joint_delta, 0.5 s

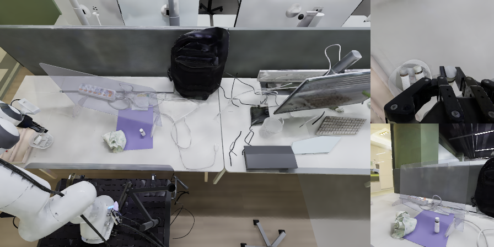R joints 35 19 10 -120 -13 139 -95, 426 399 165, 7 -7 -99, -53 -85 2, 22. Camera 5 -464 1106, 44 1 -90, 1 -100 -1

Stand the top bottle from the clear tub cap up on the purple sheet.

R490402459372415553540479
